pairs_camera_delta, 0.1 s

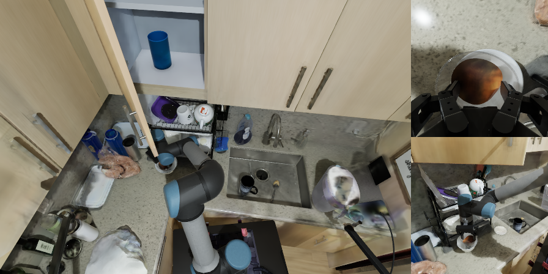R -258 161 1355, -1 60 80, -72 -56 41, 65. Camera 1300, 0 -60 -80

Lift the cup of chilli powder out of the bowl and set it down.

position x=-2 y=-9 z=-11 rotation rx=+0.9 ry=+0.0 rz=+0.0 grip=+20
